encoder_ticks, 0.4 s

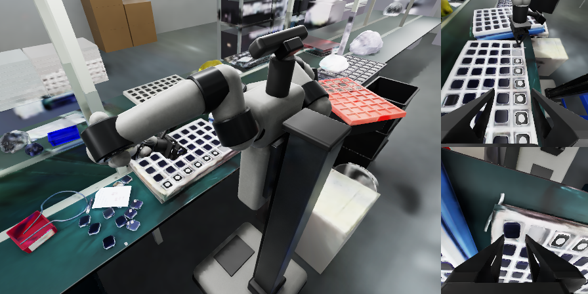R joints -23 65 -41 -123 -63 -61 -62, 314 -185 82, 1 -1 -100, -25 97 -1, 39. L joints -59 69 -86 -105 37 -17 -42, 336 105 182, 0 -82 -57, -100 0 0, 67. Camera -308 476 791, 56 -52 -64, -68 -73 0
1783,2787,1578,654,1328,1352,1347,39,1378,2836,1064,855,2470,1856,1573,67

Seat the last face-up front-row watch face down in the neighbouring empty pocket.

1790,2780,1584,672,1320,1352,1352,40,1377,2839,1068,855,2478,1853,1561,68
